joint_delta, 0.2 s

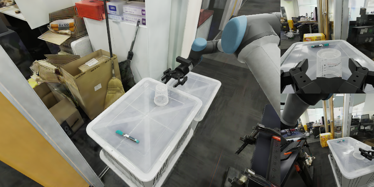R joints -228 -17 51 -49 -36 -168, 659 -237 114, 22 96 -15, 97 -23 -1, 85. Camera 363 410 702, 45 -57 -69, -82 -57 -6

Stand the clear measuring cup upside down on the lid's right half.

R493487498501491507501
